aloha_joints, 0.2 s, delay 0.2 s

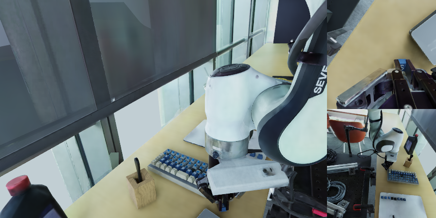R joints 25 37 -1 -130 2 168 72, 466 203 16, 0 0 -100, 76 65 1, 14. Camera 352 557 450, 56 -72 -41, -81 -57 -9
[0.430, 0.641, -0.013, -2.275, 0.030, 2.925, 1.254, 0.16]

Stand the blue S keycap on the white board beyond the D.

[0.437, 0.549, -0.017, -2.318, 0.028, 2.877, 1.259, 0.00]
